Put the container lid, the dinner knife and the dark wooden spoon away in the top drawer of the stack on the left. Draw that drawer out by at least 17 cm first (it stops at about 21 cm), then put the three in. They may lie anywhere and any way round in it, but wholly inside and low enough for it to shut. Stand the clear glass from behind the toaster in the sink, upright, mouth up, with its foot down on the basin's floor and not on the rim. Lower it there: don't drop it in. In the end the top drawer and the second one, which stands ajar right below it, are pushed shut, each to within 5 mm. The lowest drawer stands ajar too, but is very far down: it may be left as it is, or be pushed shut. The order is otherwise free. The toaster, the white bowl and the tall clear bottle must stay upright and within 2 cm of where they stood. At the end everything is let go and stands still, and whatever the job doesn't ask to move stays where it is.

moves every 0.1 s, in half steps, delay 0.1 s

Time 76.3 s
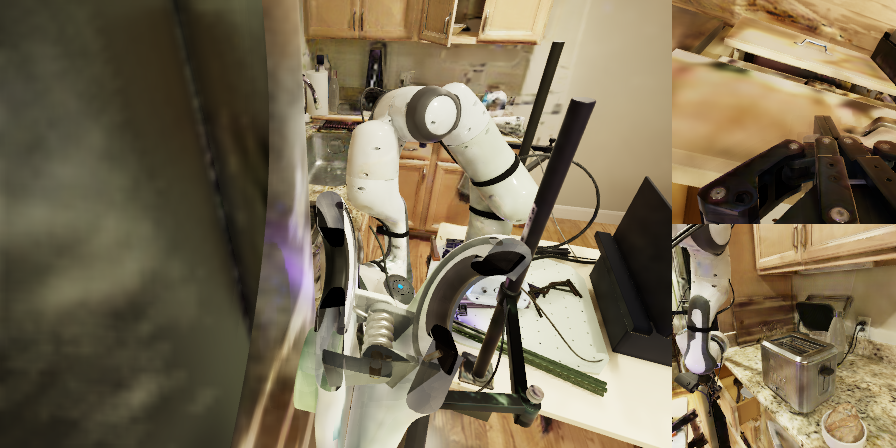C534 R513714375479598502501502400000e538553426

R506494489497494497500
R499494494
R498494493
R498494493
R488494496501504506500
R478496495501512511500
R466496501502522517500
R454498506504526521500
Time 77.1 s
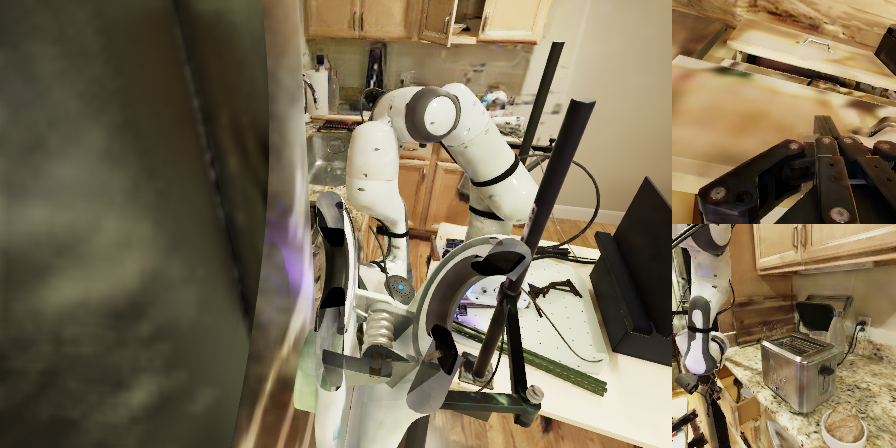C534 R513714374478598502497501400000e538553426

R444498512503530525500
R435498520503534528500
R423500525503532531500
R415500529506530531500
R410500525507522529500
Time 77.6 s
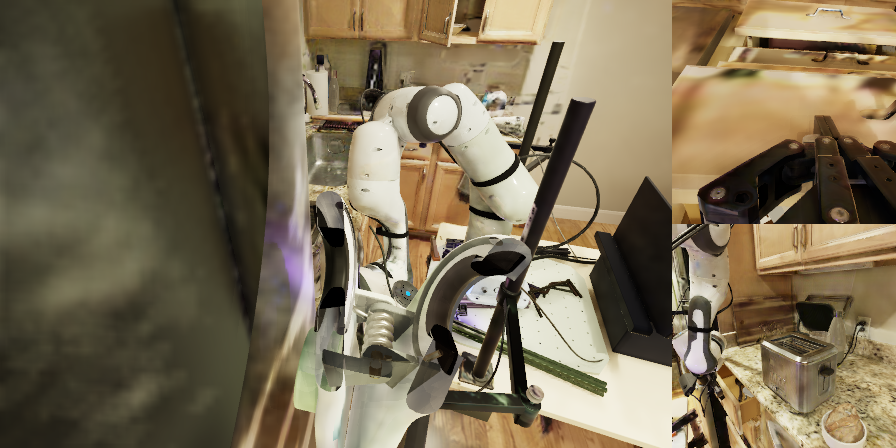C534 R508714378469595508477501403000e539553425

R407500520506516528500
R413504515508510525500
R422510514508506522500
R452526515509504515500
R479542517510502510500
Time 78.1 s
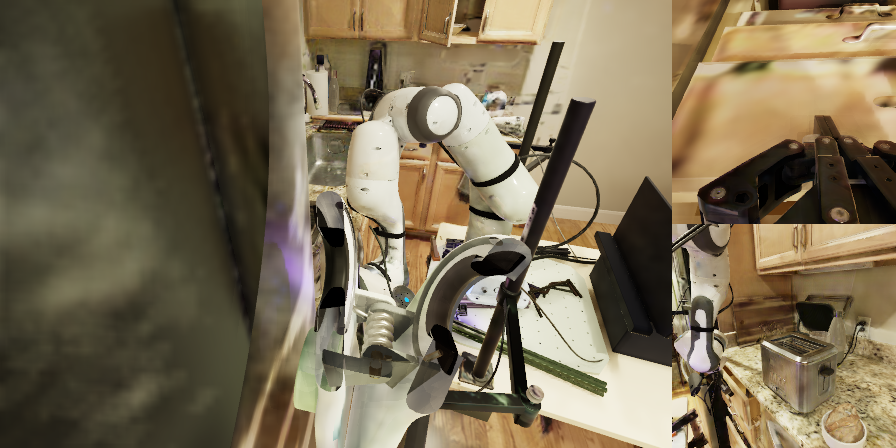C534 R499713382460590515469502405000e538554425

R492564522512502507500
R496582525515502507500e455574492
R496594525515502507500e451590491
R494602521514502508500
R486594514509502508500
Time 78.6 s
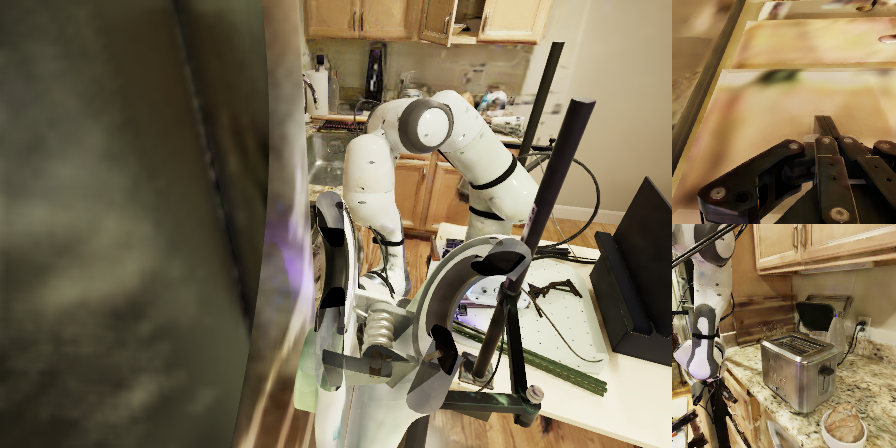C534 R500723389458587524467510406000e534560423

R478584511509502508500
R462560506505500507500
R450540501504500508500e476554511
R438524501502498510500e481542518
R431516503502498510500
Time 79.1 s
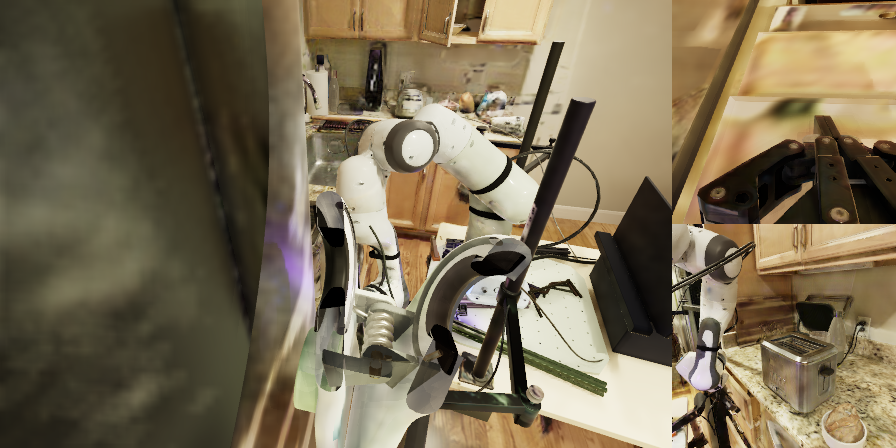C534 R499731392457586527465512407000e530569423

R425514504502498507500
R425512504502498507500
R425510504502496507500
R427510505502496507500
R440512501502496504500
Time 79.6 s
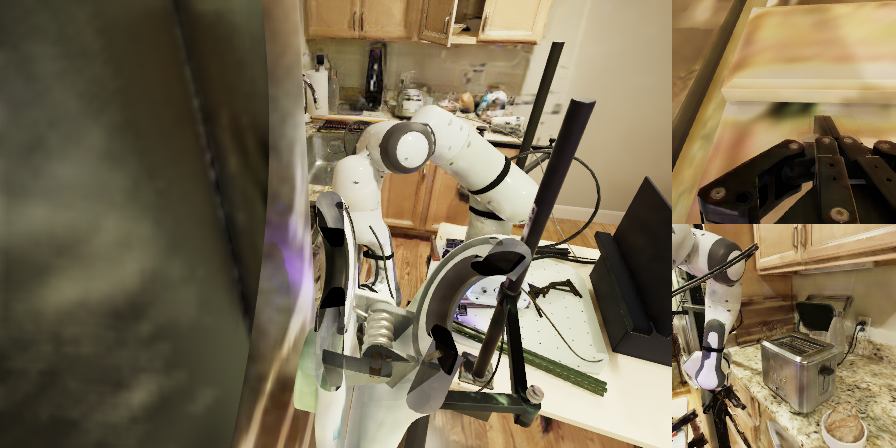C534 R491731394455585528464512407000e529570425

R453514498502496504500
R464516497
R467516496
R468516495
R467516496
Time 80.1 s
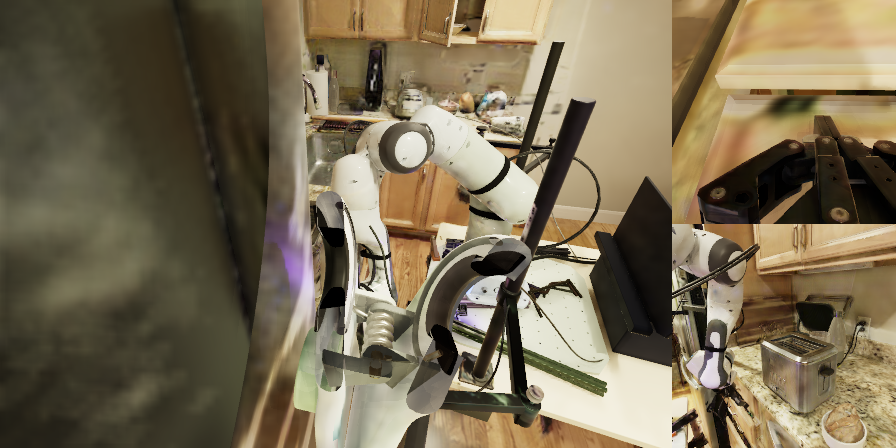C534 R489731394455585528464512407000e529571426

R468514498
R470510499
R469504501
R470500502
R470500502
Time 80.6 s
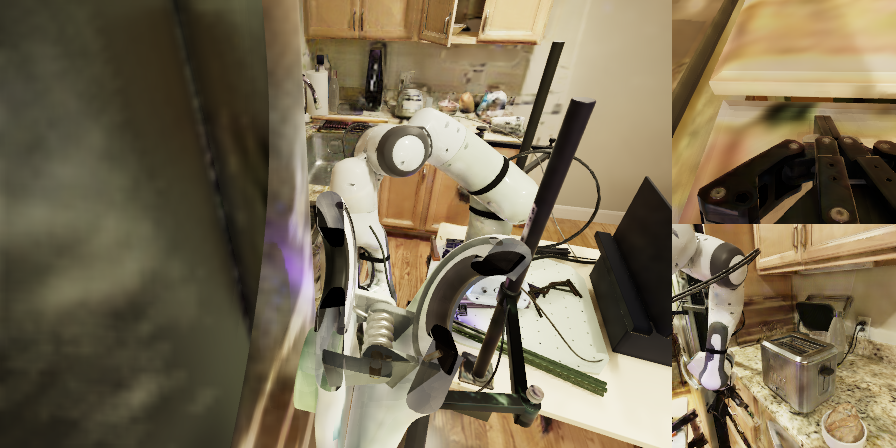C534 R489733393455585528465512407000e528572425

R470498502
R470498502
R470498502
R470498502
R470498502
R470498502
R470498502
R493498497503504503500
R516498490506512502500
R544498484509520502500
R573498476511526499500
R584512475510524498500
R586522479508522496500
R566546491507516498500
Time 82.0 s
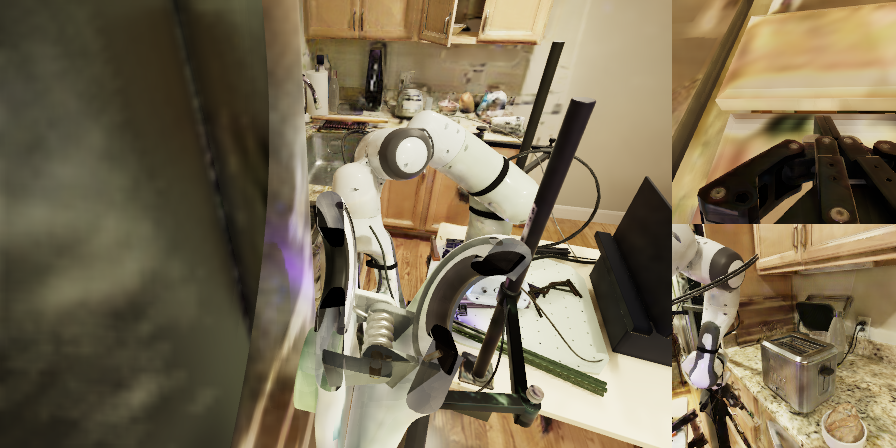C534 R496733390459584536455516412000e528575422

R547566499504512498500
R522572505503510500500e481572495
R505572507503508500500e480574502
R488554506
R477536507
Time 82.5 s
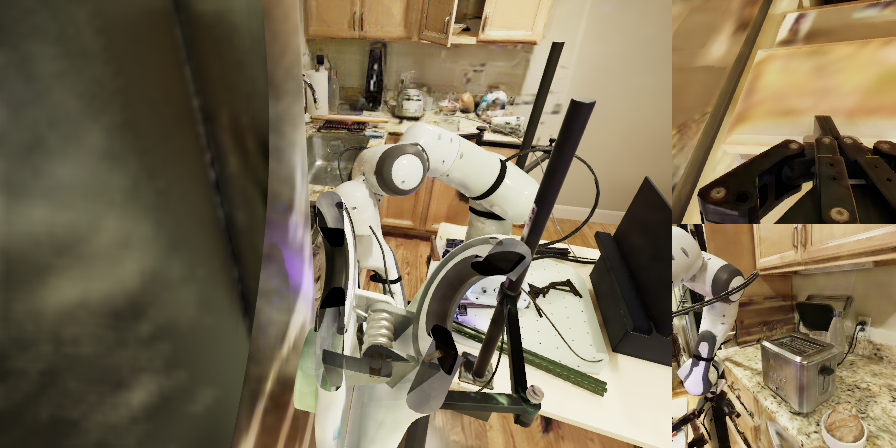C534 R499742390461583540451518415000e526582420

R468520508500502503500
R464508510
R456504511
R449502513
R446500513500498503500
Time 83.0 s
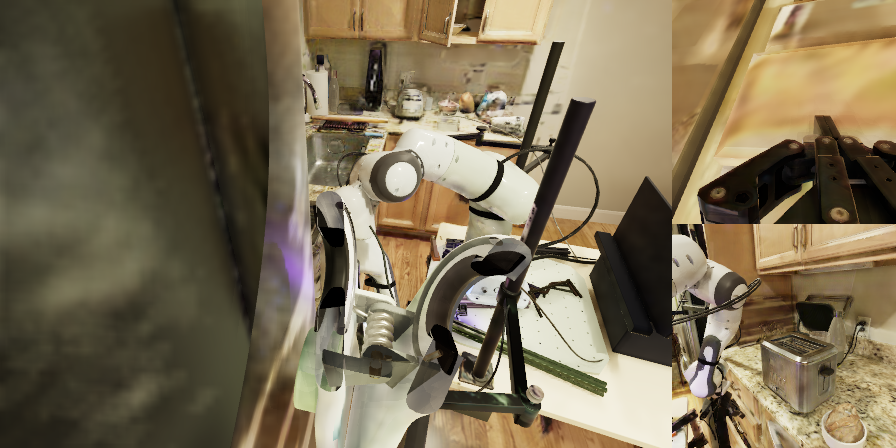C534 R493744392461582541450518415000e525586421

R446500513
R460502509
R473502504
R473502504
R473502504
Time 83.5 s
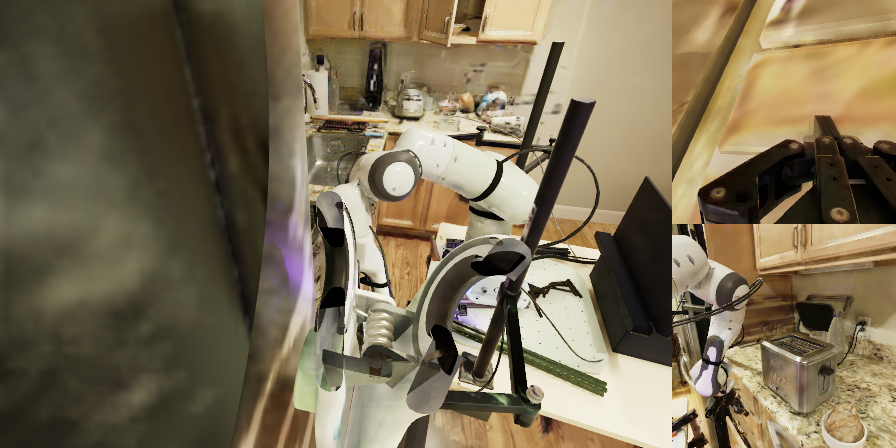C534 R489744392461583541450518415000e525585423

R473502504
R473502504
R473502504
R473502504
R473502504
R473502504
R473502504
R473502504
R473502504
R494498501
R514492496500498500500
R531478494500496497500
R549464493499494494500
R555434498502488491500
R556404507502484488500
R552364519504480485500
R552334531504478483500
R557312538503474480500
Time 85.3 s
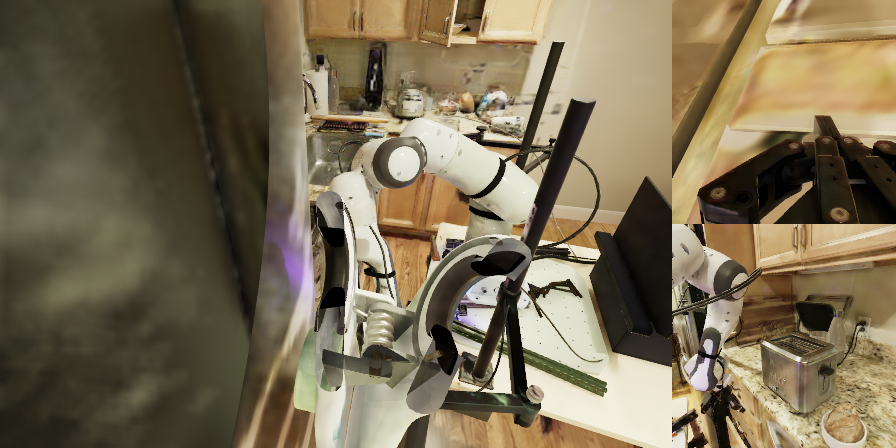C534 R493732391461584538459521411000e529573425

R562302545503472480500
R566300548506470479500
R568300550506470479500
R569304548507472482500
R569306548506472487500
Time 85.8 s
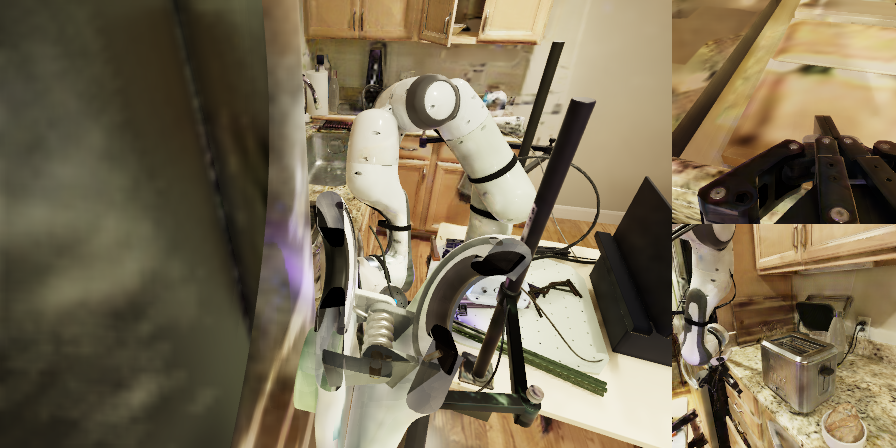C534 R497700395466589532478525406000e546545432

R566322545506478492500
R563338546507482495500
R557372541506488499500
R549400534506492502500
R542426531505496504500
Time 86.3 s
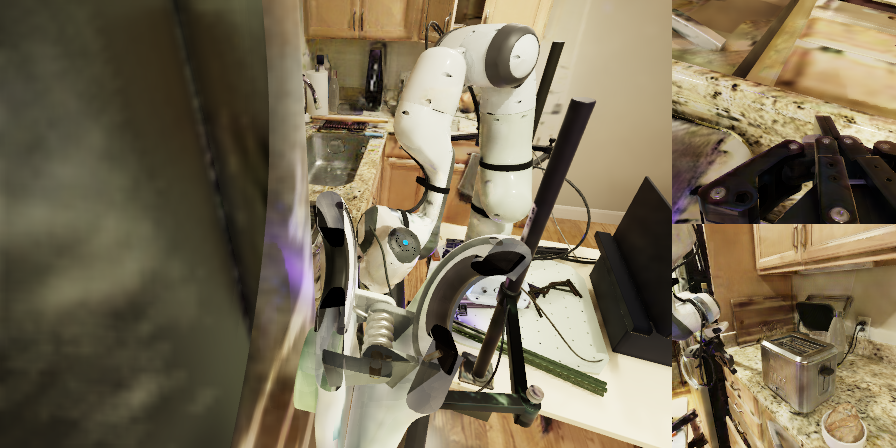C534 R503673398467590528489526404000e574525431

R537444524
R525440523500498503500
R515432523
R490404528497498507514
R471380533494496511507
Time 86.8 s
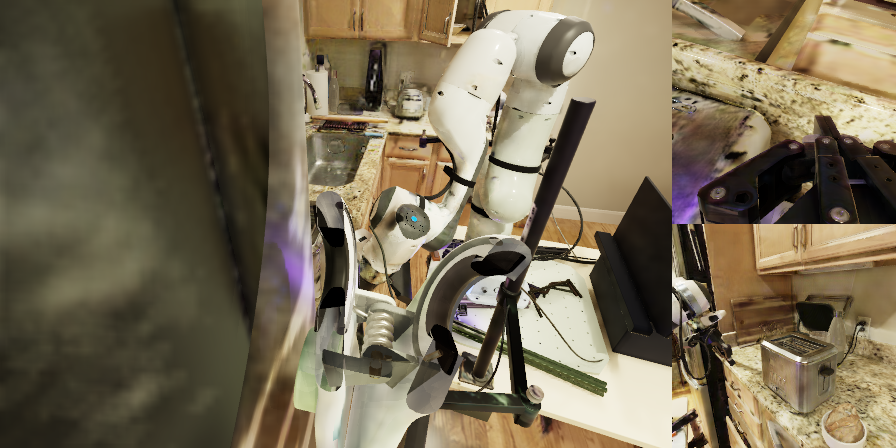C534 R503662401467590528490526404003e593520426

R449364538492496514512
R435358540489496514500
R423364541487494513514
R413372538486494512509
R404388543485494509513
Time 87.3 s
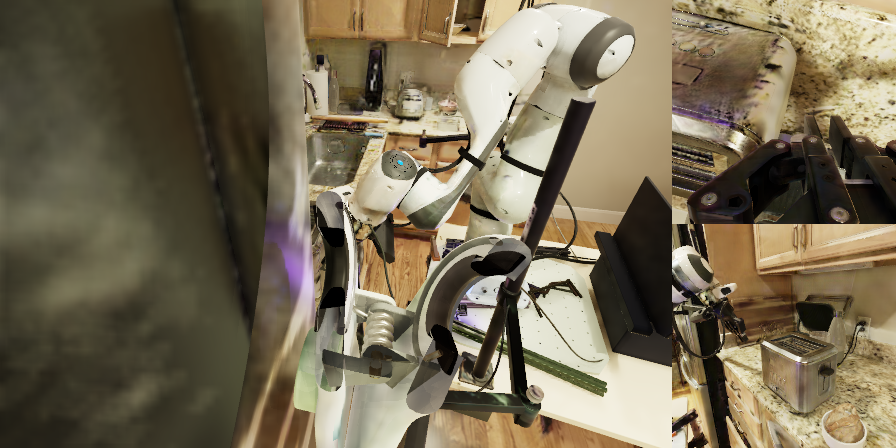C534 R488636409459588522490519402022e607519428

R397402548485494506506
R390426560483494505509
R382446570483494502500
R378480582483494499505
R375504589483494499500
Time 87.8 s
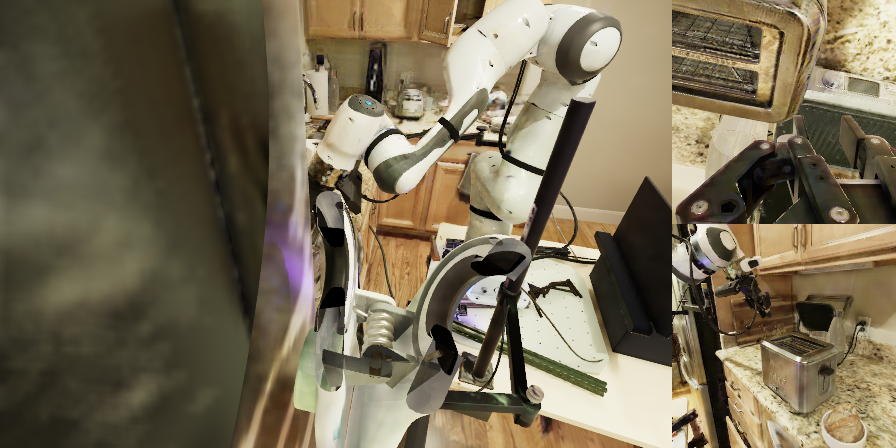C534 R468618424453587513492510401031e604519433

R374530596484494497500
R376548600485494496500
R377556602485494496500
R379560603487494497500
R381558600488496498500
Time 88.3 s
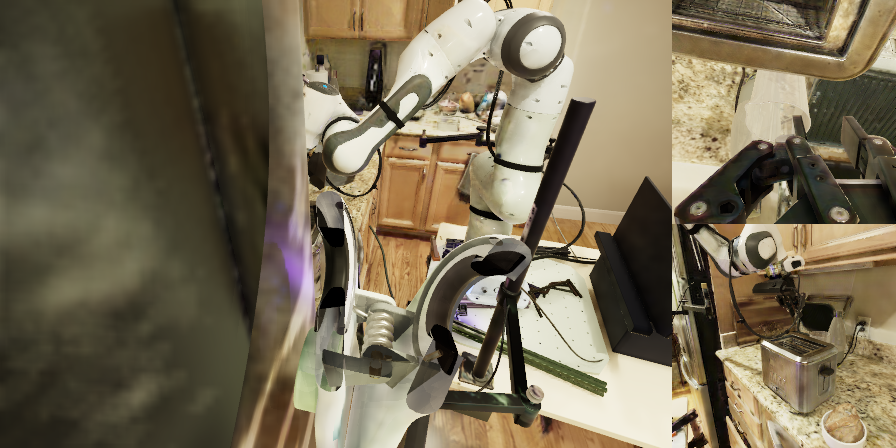C534 R448622446454589504494501400033e585521438

R384554597490496497500
R399548581491496498500
R416542566493496497500
R445532533493496497500
R468522505493496497500
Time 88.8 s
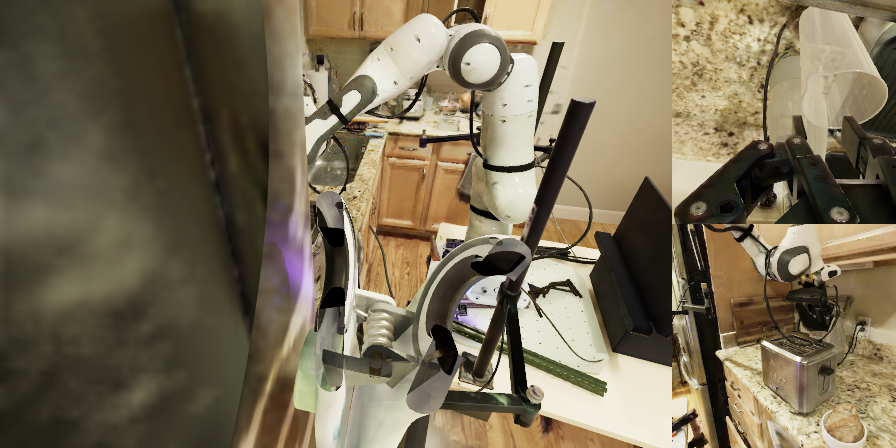C534 R431629465453588501495498400033e568527441

R484514485494498495500
R495510478494498495500
R499510479494498495500
R502512481494498495500
R503512487495500496500
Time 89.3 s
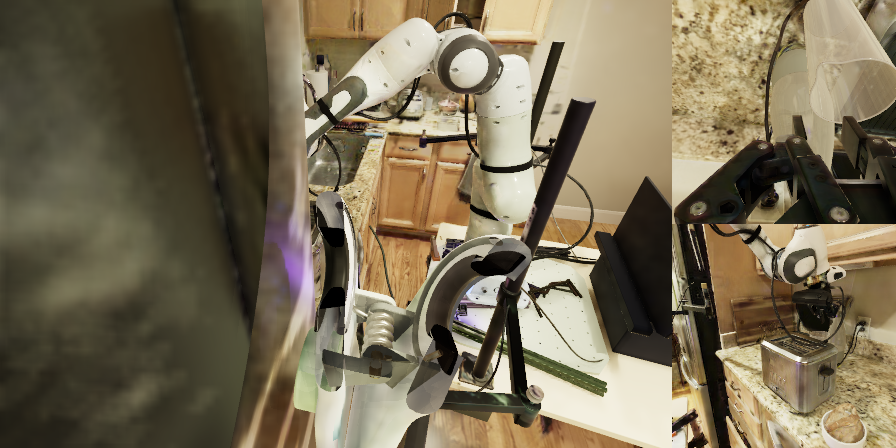C534 R429629464454589499496497400033e565529442

R502510494
R500506500
hold
hold
hold
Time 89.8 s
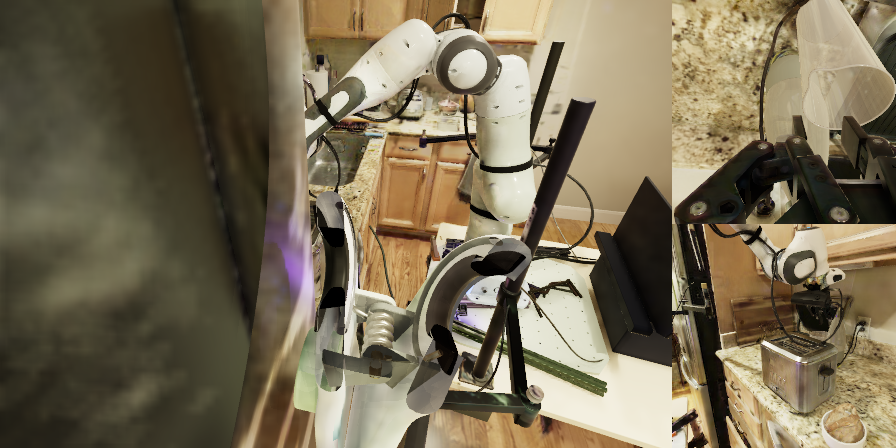C534 R429631463455589498496495400033e563530442

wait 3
R493520502
R485542503
R474566507
R464584512
R459582513502504504500
R456574513502504504500
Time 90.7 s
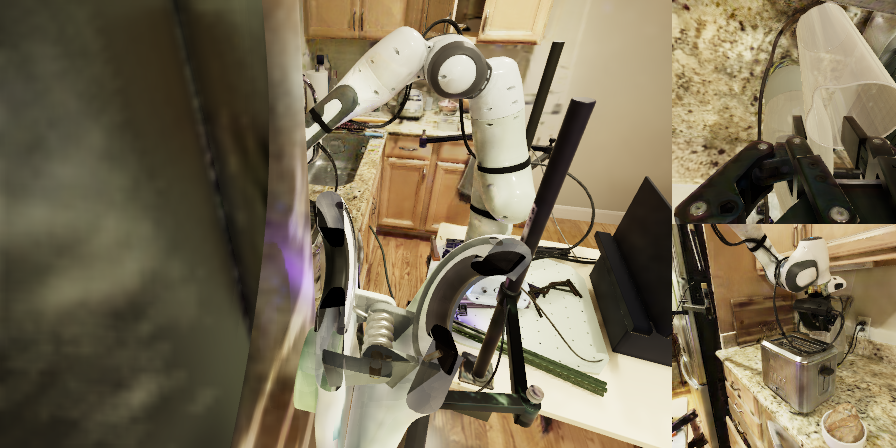C534 R428641463457590497496495400033e558533443

R458558507503504505500
R461544504502502507500
R469524503502502507500
R479510504502502507500
R485500506502502507500
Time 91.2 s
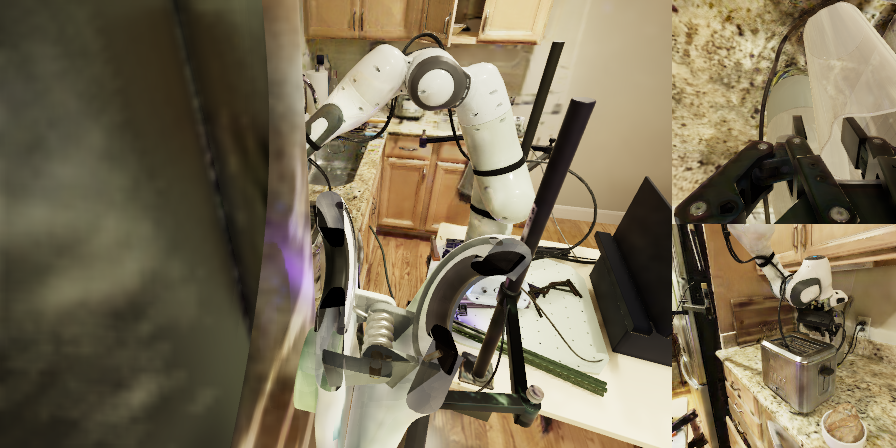C534 R423650464457590497495495400033e551539445

R489494504502502507500
R490494502502502504467
R492496504502502504467
R493498502502502504470
R496500502502502504480
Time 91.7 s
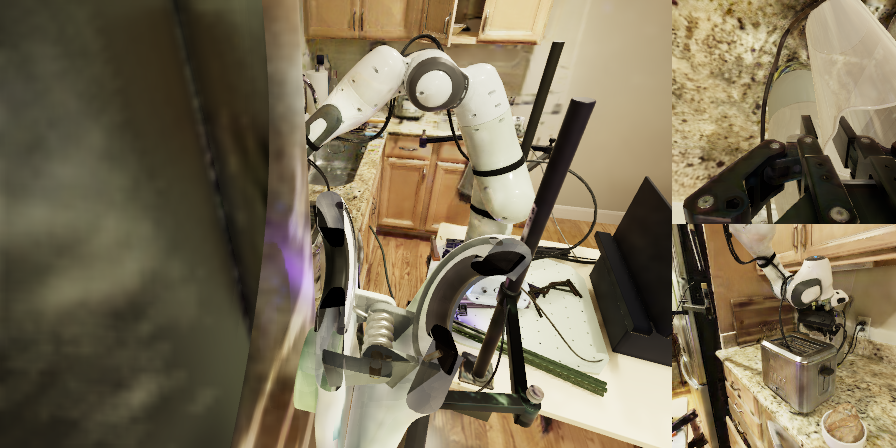C534 R422649464455589498495495400010e551539445

R500502500502500501490
R503504500500500500495
R503504500500500500495
R503504500500500500495
R503504500
R503504500
R506504499
R506504499
R508490499500500497495
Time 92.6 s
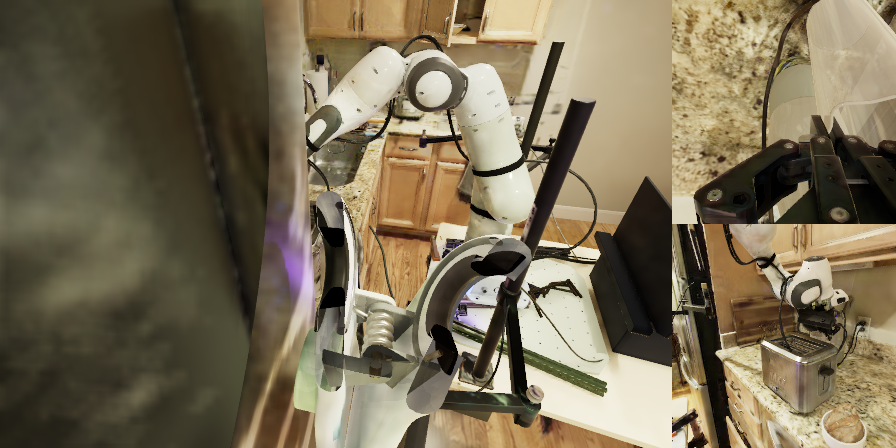C534 R421649464454589498495495400006e551539445

R511476499499500494495
R515452497
R518430497
R522414502
R525406507
R534420528
R543438542
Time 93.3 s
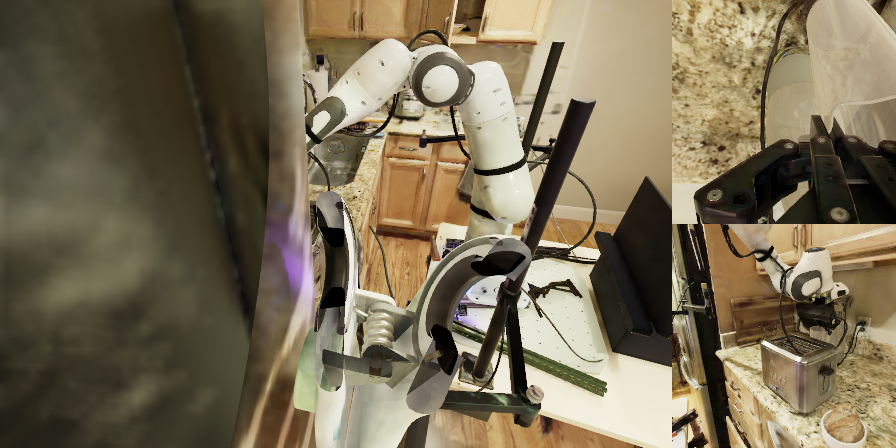C534 R421640465454589498495495400006e554536446

R550456559
R557468566
R560472566
R559470563e540474504
R557468554e540474501
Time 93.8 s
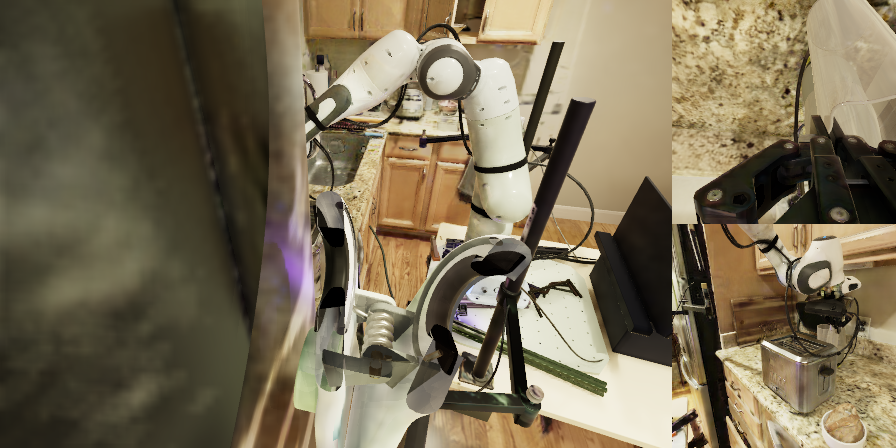C534 R428638479455589500493496400006e558534448

R552466547
R541468525
R532470508
R525472494
R520472488
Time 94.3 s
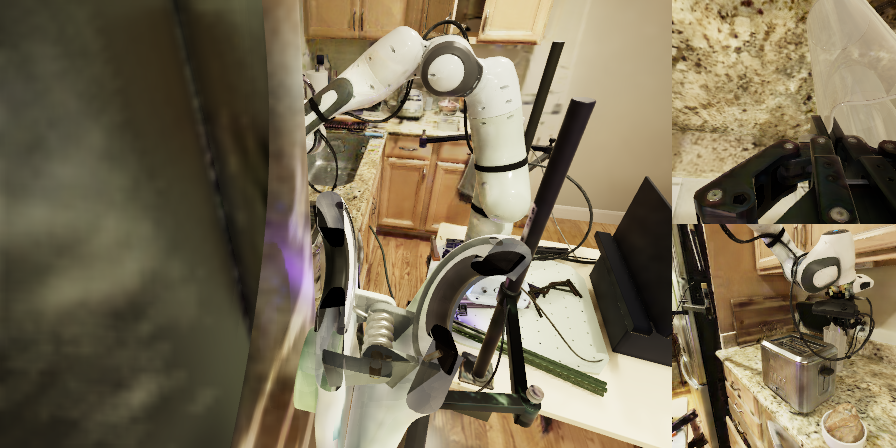C534 R432637486455589500493497400006e561532449

R520472488
R516474490
R512480494
R507490498
hold
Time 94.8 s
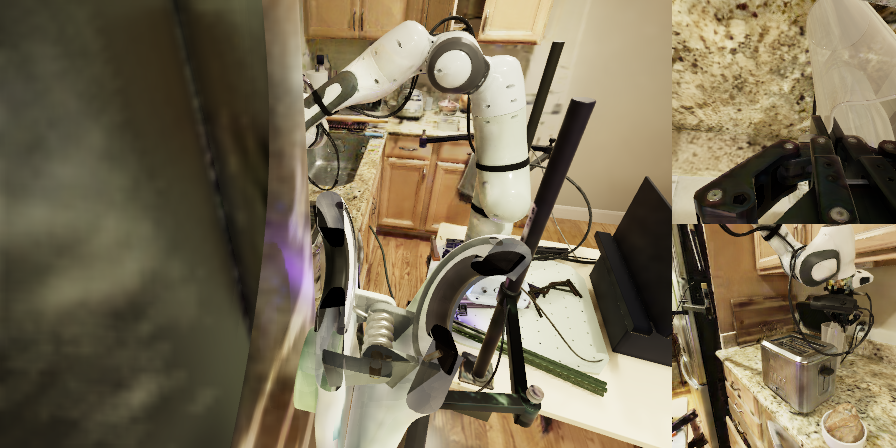C534 R434633484456590498495495400006e563531449

R499506502
R496508502
R495506503
R493504502
R493502502
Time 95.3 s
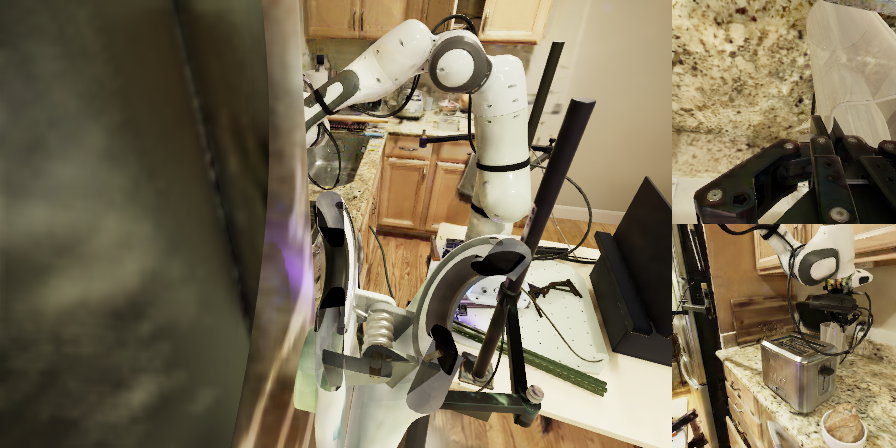C534 R435633484457590498495495400006e564530448

R493502502
R492502504
R492502504
R492502504
R497502526502508501495
R502502548502516501495
R514500588502530501495
R523500616501540498495
R535500636500548497495
R541502646501552496495
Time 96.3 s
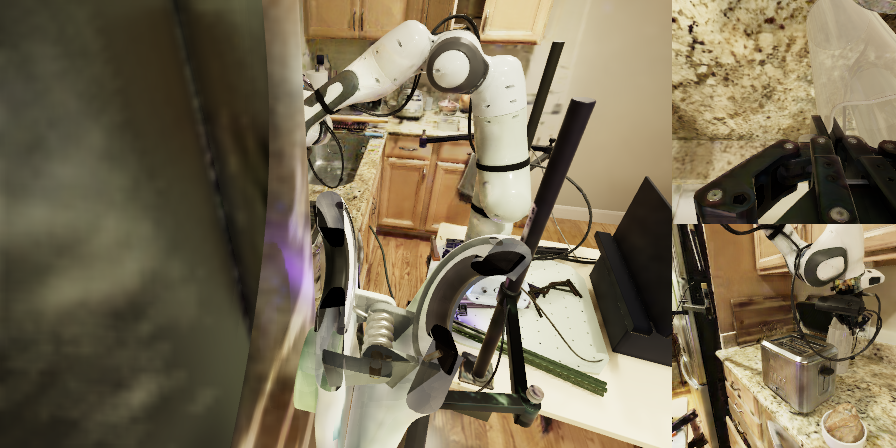C534 R439634499457590504479494402006e564531450

R549504650501554496495
R553506651499554494495
R559506650499554494495
R563508651499554494495
R566508651499556494495
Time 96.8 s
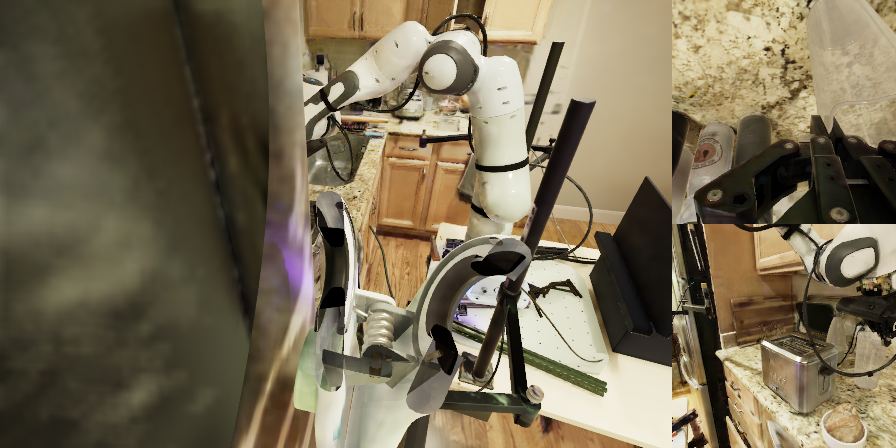C534 R451635528463591517448495415006e563532454

R568508652499556494495
R568510652499556494495
R568510652501554496495
R568510652501554496495
R568512652503554497495
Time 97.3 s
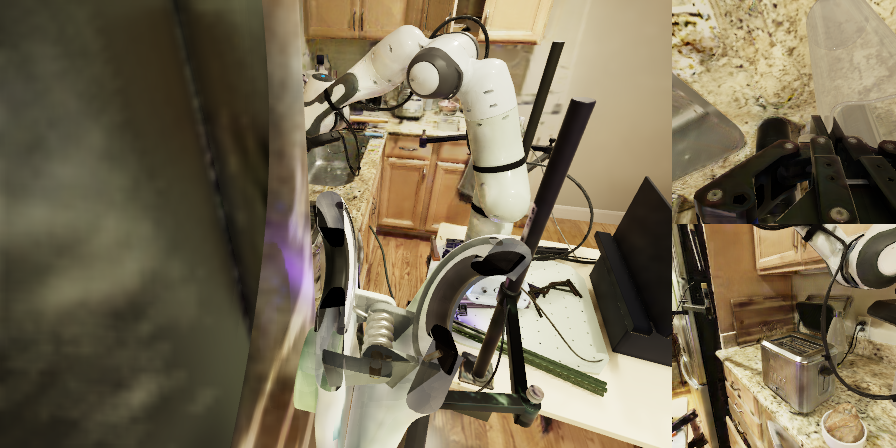C534 R465636556471591529422495437006e560535459

R566510651501552498495
R566510651501550498495
R566510651501546498495
R563510651500544500495
R562510650500542500495
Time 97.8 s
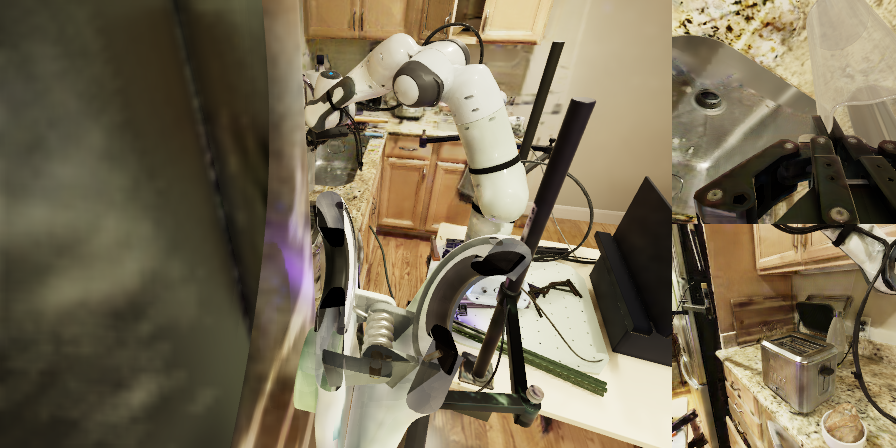C534 R480636583481590538407496463006e556542467

R560510649497540500495
R559508647496536499495
R557508649494534501495
R552514642494530501495
R549524634496526499495
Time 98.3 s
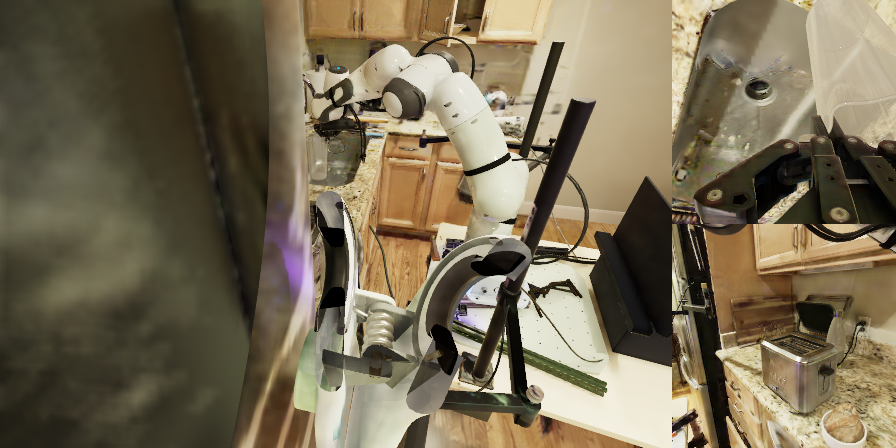C534 R493636609489591540402495482006e554553479

R536548611496522499495
R527568591496518499495
R513594564497514500495
R503610544496512502495
R497616526496508502495
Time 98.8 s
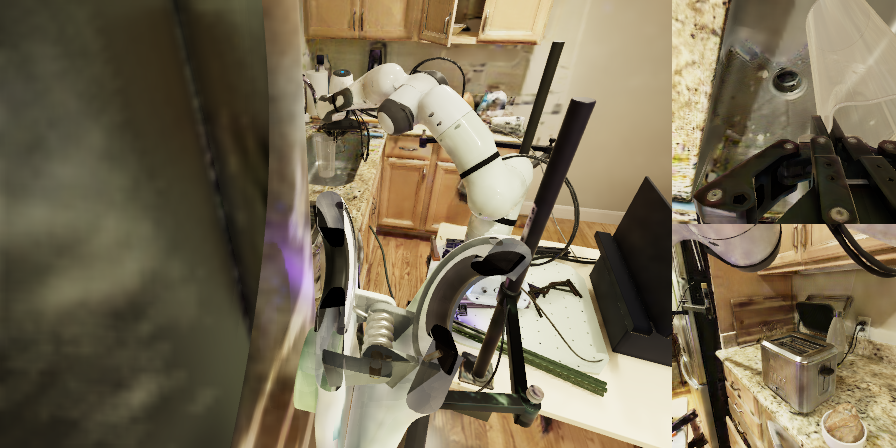C534 R500648623494592539400497491006e553567490

R494614521499506504495
R495610519502506504495
R498610519502506504495
R499610517501506506495e509570533
R501610518501506506495e512572536
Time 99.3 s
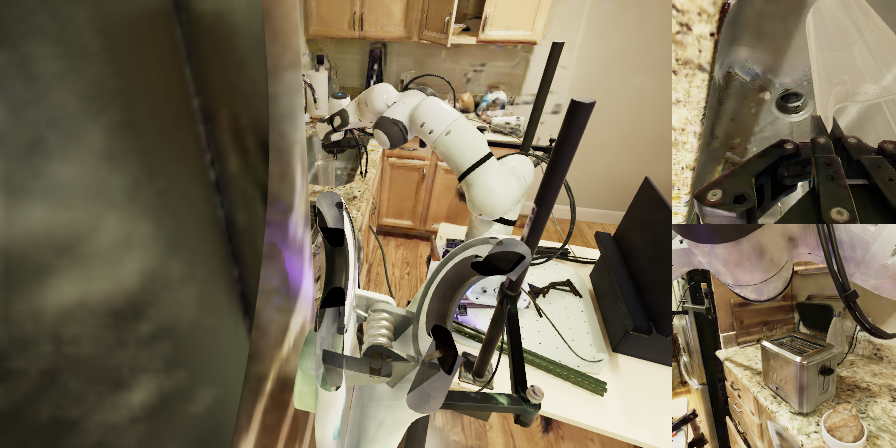C534 R499669623495592538400498491006e551579495

R502610520501506506495
R505608522502506504495
R505606522503506503495
R502604522505506504495
R504600524505506504495
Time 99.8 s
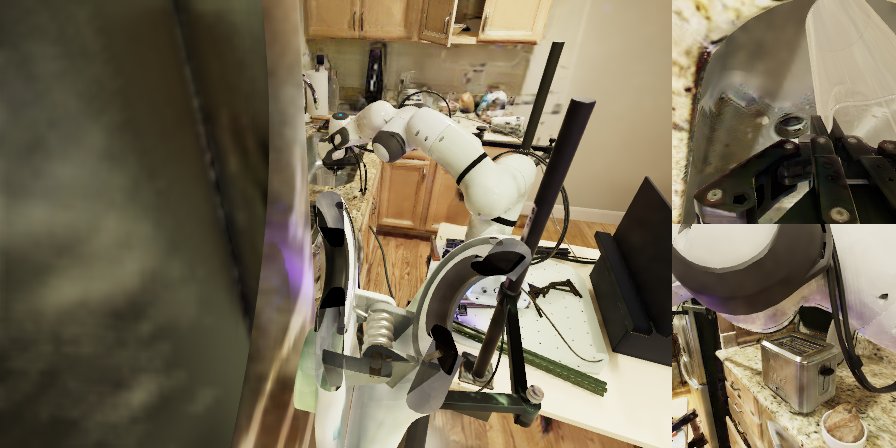C534 R500689623494593537400497492006e552591498

R506596528505504504495
R509588530503504503495
R511580534503504503495
R511566532503506503495
R510554526502506504495
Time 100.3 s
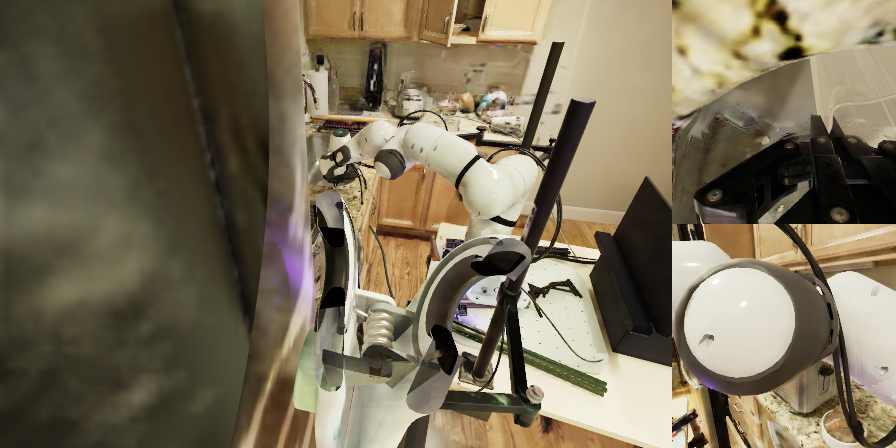C534 R500705626494592539400497491006e555606501

R508542519500506503495
R509534515500506503495
R508522512499506502495
R511512512499506502495
R515508510497506500495
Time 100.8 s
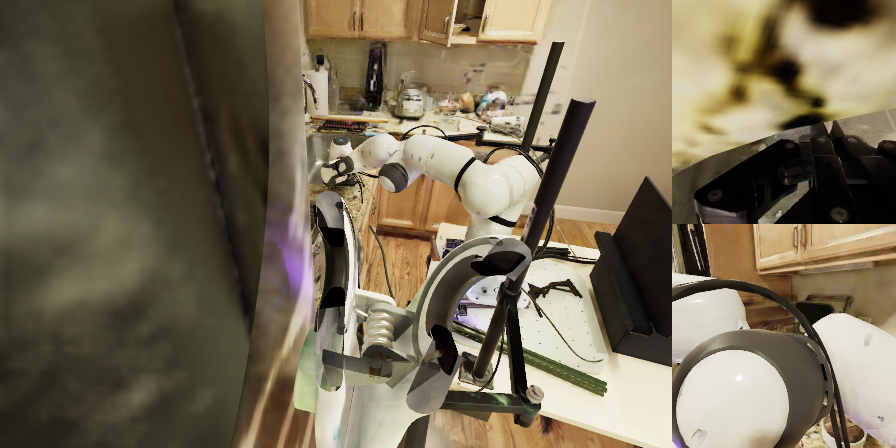C534 R499711627492591540401496491006e559617502

R517508508497508500495
R519506508497508500495
R519506508498508499495e515508507
R521506506498506499495
R518506507
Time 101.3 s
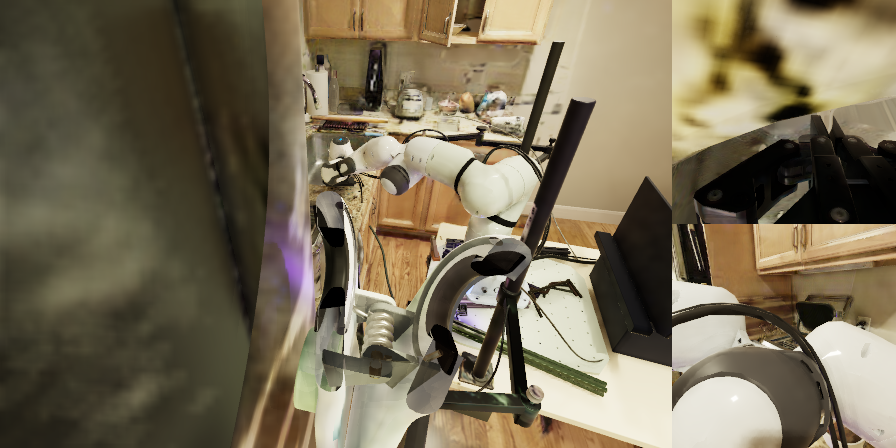C534 R499711627493592539400495493006e561619503

R515508504
R507508498
R498508493e493496497
R495508491
R495508491
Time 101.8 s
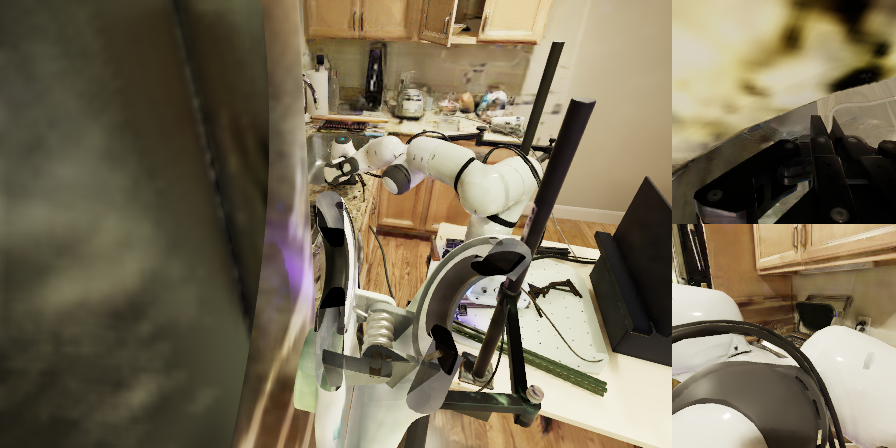C534 R502711629494592540400495494006e562620504

R495508491
R495508491
R496508492
R498508493
R501508493e493492497
R502508494e494492498
R502508494
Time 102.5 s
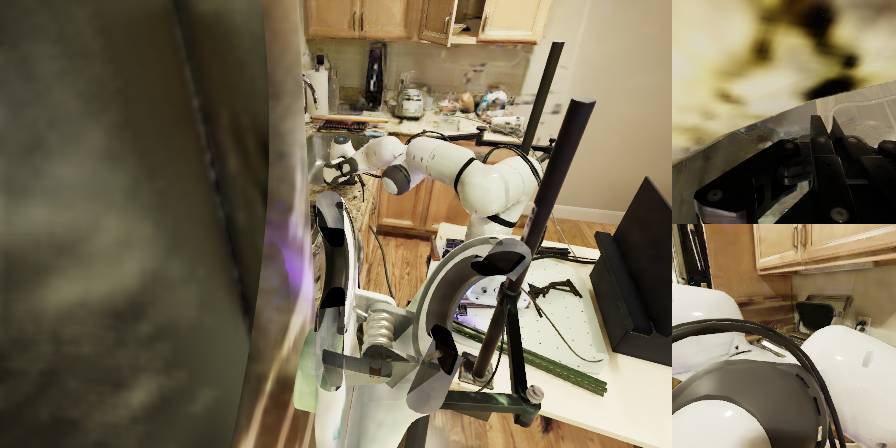C534 R501711629494592540400496493006e562620503

R504508495
R504508495
R505512494
R505514494
R505514494
R505514494e494490501
R505514494499502502514e494490501
R506514492499502502513e494490501
R506514492497502503512
hold
R497484507
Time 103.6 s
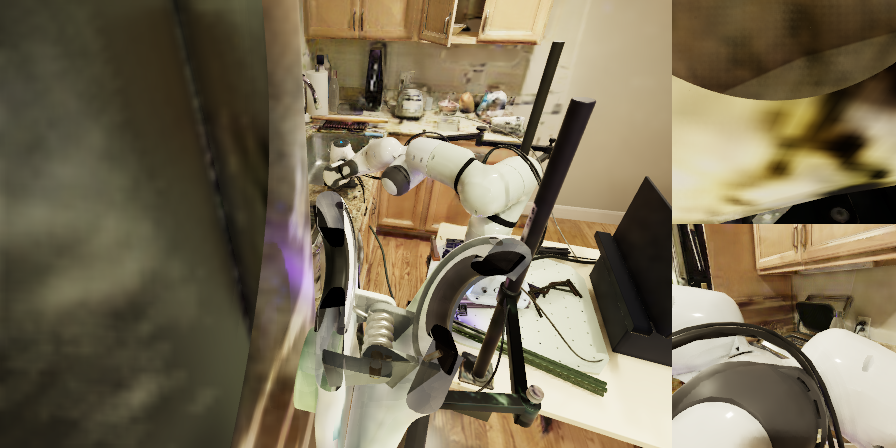C534 R502715626495592538400497494018e562621503

R494478511
R497480507
R501484506
R500488503
R503494500
